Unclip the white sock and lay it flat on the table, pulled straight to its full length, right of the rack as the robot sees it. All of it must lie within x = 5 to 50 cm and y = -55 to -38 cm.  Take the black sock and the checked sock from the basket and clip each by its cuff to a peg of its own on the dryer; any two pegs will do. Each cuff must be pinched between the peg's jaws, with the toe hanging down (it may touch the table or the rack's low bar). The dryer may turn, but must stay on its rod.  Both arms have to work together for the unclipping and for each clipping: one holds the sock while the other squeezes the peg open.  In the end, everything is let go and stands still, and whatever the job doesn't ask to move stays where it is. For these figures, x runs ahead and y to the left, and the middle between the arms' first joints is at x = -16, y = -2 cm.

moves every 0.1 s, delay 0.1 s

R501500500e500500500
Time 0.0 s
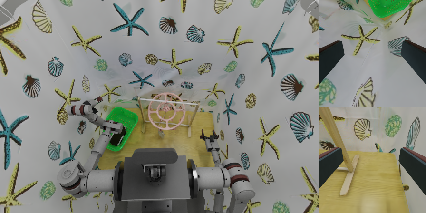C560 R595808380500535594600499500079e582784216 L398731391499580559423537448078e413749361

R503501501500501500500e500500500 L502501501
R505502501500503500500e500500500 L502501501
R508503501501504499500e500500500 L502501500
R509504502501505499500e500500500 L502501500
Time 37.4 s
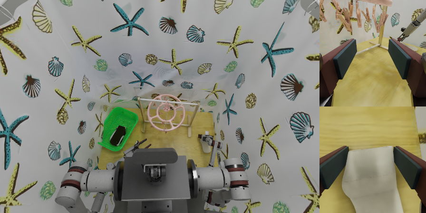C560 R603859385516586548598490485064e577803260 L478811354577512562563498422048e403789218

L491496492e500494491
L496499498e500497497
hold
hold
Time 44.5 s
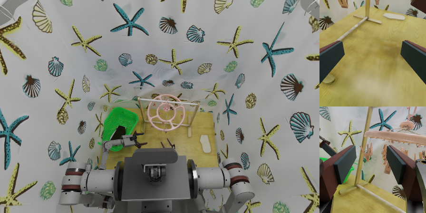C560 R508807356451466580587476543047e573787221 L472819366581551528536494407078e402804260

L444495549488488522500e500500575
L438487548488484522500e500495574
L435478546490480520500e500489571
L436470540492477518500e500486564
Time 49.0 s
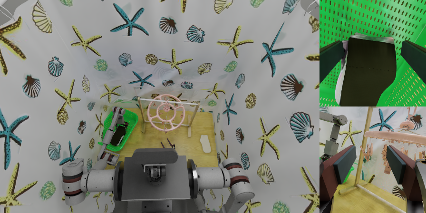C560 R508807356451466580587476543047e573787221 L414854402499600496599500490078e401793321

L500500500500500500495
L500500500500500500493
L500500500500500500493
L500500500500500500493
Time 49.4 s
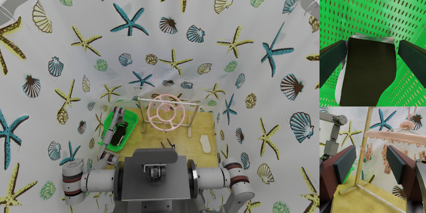C560 R508807356451466580587476543047e573787221 L414854402499600496599500490070e401793321

L500500500500500500493
L500500500500500500493
L500500500500500500493
L500500500500500500493
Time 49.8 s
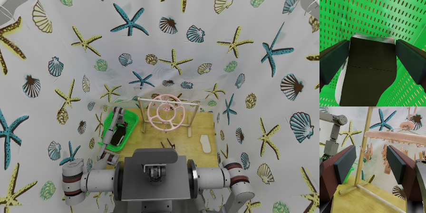C560 R508807356451466580587476543047e573787221 L414854402499600496599500490065e401793321

L500500500500500500495
L500500500500500499506
hold
hold
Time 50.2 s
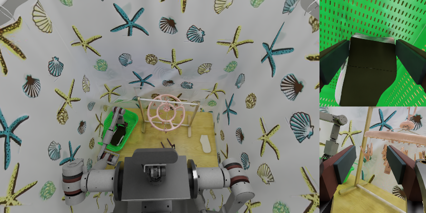C560 R508807356451466580587476543047e573787221 L414854402500600496599500490065e401793321

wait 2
L500489500
L500478500
L502464496503501500500
L504455491506502499500
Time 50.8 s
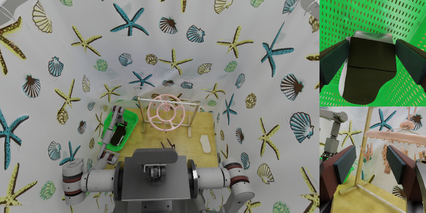C560 R508807356451466580587476543047e573787221 L414844401500600498599500489065e401793321

L505453489507503499500
L504453488506503499500
L505452489506504499500
L507453490507505498500e497498504
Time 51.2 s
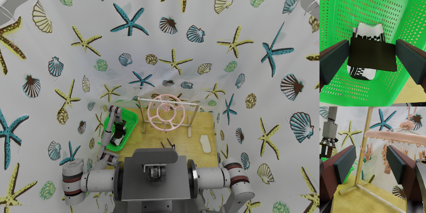C560 R508807356451466580587476543047e573787221 L415827396501600506599500485065e401793320

L512454492508506498500e498496506
L515454494508508498500
L520455496509510497500
L523455497510510496500
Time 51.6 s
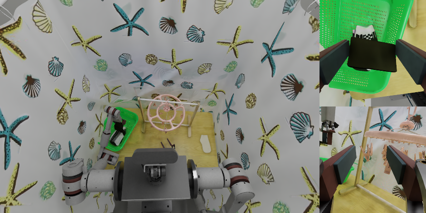C560 R508807356451466580587476543047e573787221 L420808392504599516597500475065e402792323

L524455497510511497500
L524455497510511497500
L514473499506506498500
L504492500e496497505
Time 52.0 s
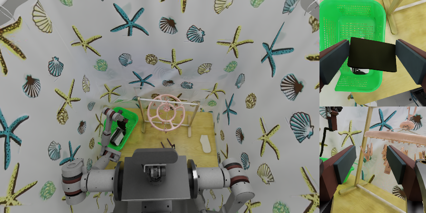C560 R508807356451466580587476543047e573787221 L430790391511595528592500461065e406789327

Le494499502
hold
hold
hold
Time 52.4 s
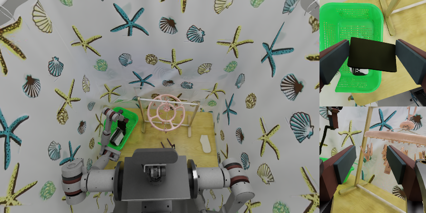C560 R508807356451466580587476543047e573787221 L431789391512595529592500460065e406788328

hold
hold
hold
hold
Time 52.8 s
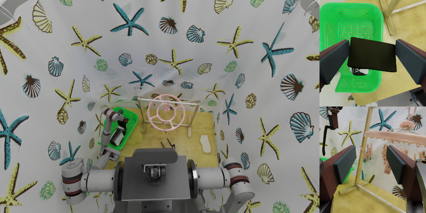C560 R508807356451466580587476543047e573787221 L431789391512595529592500460065e406788328

hold
L502502500500501499500e500501499
L507507499499505498500e500504495
L515515496499510496500e499508489
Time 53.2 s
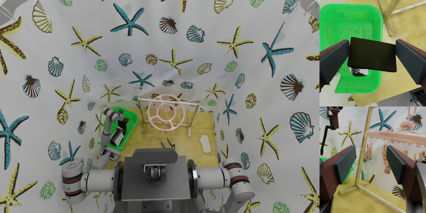C560 R508807356451466580587476543047e573787221 L432790391514595528590499457065e406789327

L522522493499514494500e499512481
L528527488499517492500e499515475
L535530484500520489500e498517469
L540531480500521486500e498518464
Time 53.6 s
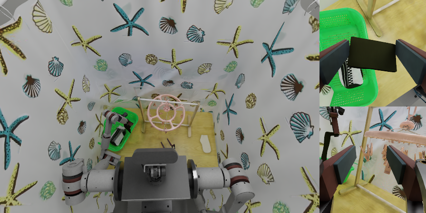C560 R508807356451466580587476543047e573787221 L443798389530592524578491438065e405793319

L543530476501521484500e498518459
L545527472503520481500e497518454
L545523469504519479500e497516449
L542518468506516477500e498514447
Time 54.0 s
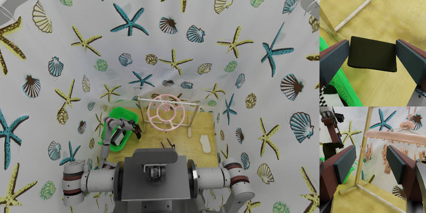C560 R508807356451466580587476543047e573787221 L465810378562577513546477414065e405801299

L539512470508512476500e497511444
L533507472508507476500e497508443
L526502475509503476500e497505443
L518500480509499478500e498501443
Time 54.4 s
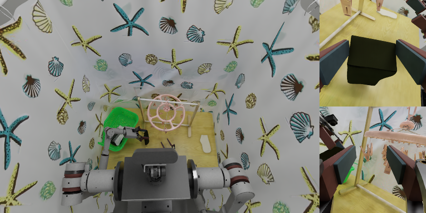C560 R508807356451466580587476543047e573787221 L480812367587547513525479405065e404805276

L509500486509495480500e498498445
L501499491509491482500e498495446
L492502494507488486500e497492449
L486504497506487489500e498490453
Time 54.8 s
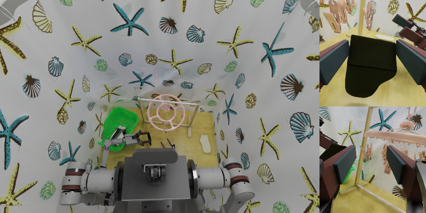C560 R508807356451466580587476543047e573787221 L482811364594523526530486406066e404804257

L482507498505486491500e498489458
L479509500504486494500e498489463
L479511499502488496506e499489469
L482510499501490498500e499491476
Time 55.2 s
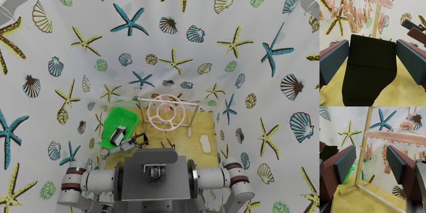C560 R508807356451466580587476543047e573787221 L474813364588509546547490412066e403800240

L486508499501492499500e499493482
L492505499500496499500e499495489
L497502499e500498496
hold
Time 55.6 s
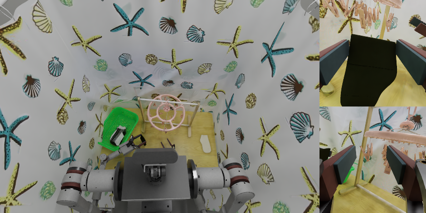C560 R508807356451466580587476543047e573787221 L470815364584507554555490417066e403797234

hold
hold
hold
hold
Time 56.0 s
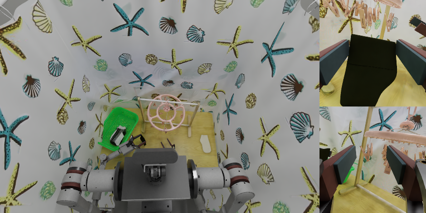C560 R508807356451466580587476543047e573787221 L469815364584507554555490417066e403797234

R498498504501501500500e500502503
R493493512502503501500e500507510
R487489521503505501500e500512518
R481487527504507500500e500516526
R476489531503507499500e501518532
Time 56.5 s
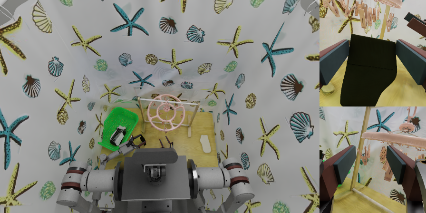C560 R504804362456463582590474536047e573791227 L469816364584507554555490417066e403797234

R471493531501506498500e501519535
R469497528500504496500e501517535
R471501523500502495500e501514532
R476502517500501495500e501510526
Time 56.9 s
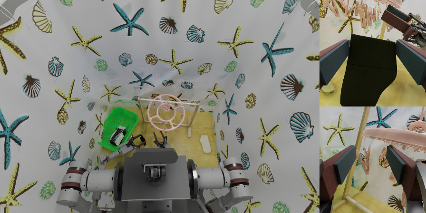C560 R493803374462464585591469528047e573798239 L469816364584507554555490417066e403797234

R484502510e501506516
R493500503e501502507
hold
hold
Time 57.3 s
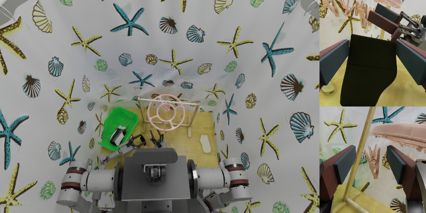C560 R487803377461465585590466527047e573800246 L469816364584507554555490417066e403797234

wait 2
R499499503
R498498505
R498498506
R498498505
